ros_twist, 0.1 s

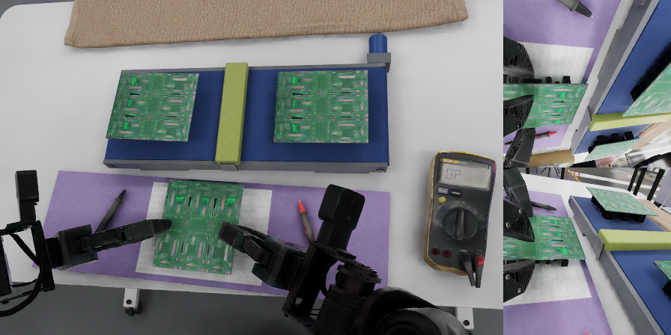R 316 -37 41, 46 69 -55, -3 -61 -79, 25. L 318 83 32, 39 -73 -57, -3 -62 78, 25. Camera 156 -200 752, 34 18 -92, 7 -98 -17

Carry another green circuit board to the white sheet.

right_twist: {linear: {x: 0.001, y: -0.004, z: -0.003}, angular: {x: 0.00, y: 0.00, z: 0.00}}
right_gripper: {position: 0.026}
left_twist: {linear: {x: 0.000, y: 0.000, z: 0.000}, angular: {x: 0.00, y: 0.00, z: 0.00}}
left_gripper: {position: 0.026}
